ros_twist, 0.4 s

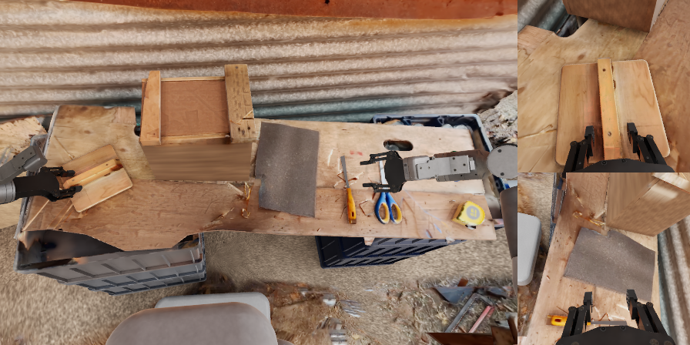R 400 -352 224, 20 71 -68, 92 10 38, 42. L 465 350 31, 38 -66 -65, -87 -50 0, 42. Camera 118 -10 889, 39 -13 -91, -6 -99 12

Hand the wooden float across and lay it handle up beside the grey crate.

right_twist: {linear: {x: 0.000, y: 0.000, z: 0.000}, angular: {x: 0.00, y: 0.00, z: 0.00}}
right_gripper: {position: 0.044}
left_twist: {linear: {x: -0.022, y: 0.036, z: 0.103}, angular: {x: 0.00, y: 0.00, z: 0.00}}
left_gripper: {position: 0.042}
